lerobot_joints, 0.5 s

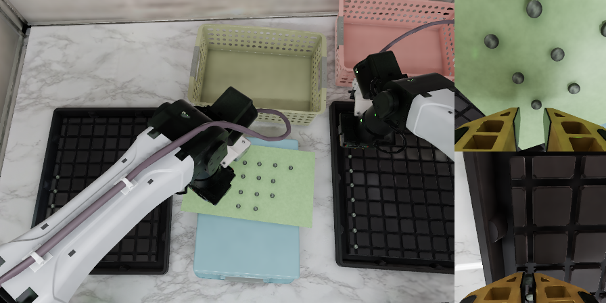R joints 12 113 80 -52 2 14, 381 -239 38, 9 -1 -100, -8 -100 1, 7. L joints -39 110 92 -72 -1 0, 278 75 110, 0 0 -100, -64 -77 0, 18. Camera 145 32 694, 32 0 -95, -3 -100 -1
{"right_j1.pos": 11.6, "right_j2.pos": 113.5, "right_j3.pos": 80.4, "right_j4.pos": -52.0, "right_j5.pos": 1.5, "right_j6.pos": 14.4, "right_grip.pos": 8, "left_j1.pos": -39.0, "left_j2.pos": 109.9, "left_j3.pos": 92.3, "left_j4.pos": -72.3, "left_j5.pos": -0.9, "left_j6.pos": -0.2, "left_grip.pos": 19}

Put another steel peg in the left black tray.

{"right_j1.pos": 11.4, "right_j2.pos": 113.9, "right_j3.pos": 80.3, "right_j4.pos": -51.4, "right_j5.pos": 1.4, "right_j6.pos": 14.0, "right_grip.pos": 3, "left_j1.pos": -39.3, "left_j2.pos": 110.1, "left_j3.pos": 91.2, "left_j4.pos": -71.0, "left_j5.pos": -0.7, "left_j6.pos": -0.4, "left_grip.pos": 19}
